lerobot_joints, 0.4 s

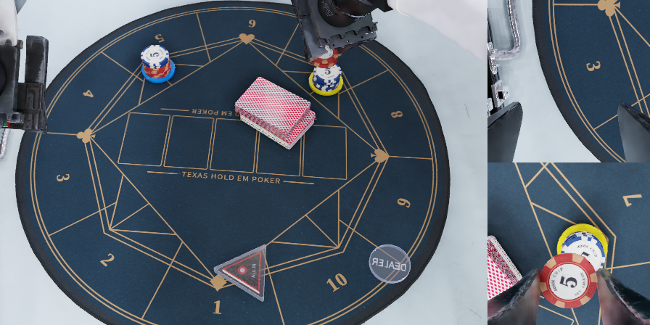R joints 25 132 114 -37 0 1, 508 -70 82, 52 24 -82, 40 -92 -1, 39. L joints 0 80 59 -35 0 3, 329 306 134, 56 -2 -83, -4 -100 0, 66. Camera -127 16 731, 56 2 -83, 4 -100 0
{"right_j1.pos": 25.0, "right_j2.pos": 132.5, "right_j3.pos": 113.8, "right_j4.pos": -36.7, "right_j5.pos": 0.4, "right_j6.pos": 1.2, "right_grip.pos": 46, "left_j1.pos": -0.4, "left_j2.pos": 79.9, "left_j3.pos": 58.8, "left_j4.pos": -35.3, "left_j5.pos": 0.3, "left_j6.pos": 2.7, "left_grip.pos": 77}

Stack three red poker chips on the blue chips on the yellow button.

{"right_j1.pos": 23.4, "right_j2.pos": 133.7, "right_j3.pos": 114.5, "right_j4.pos": -36.4, "right_j5.pos": -1.2, "right_j6.pos": 0.2, "right_grip.pos": 0, "left_j1.pos": -0.4, "left_j2.pos": 79.9, "left_j3.pos": 58.7, "left_j4.pos": -35.3, "left_j5.pos": 0.4, "left_j6.pos": 2.7, "left_grip.pos": 79}
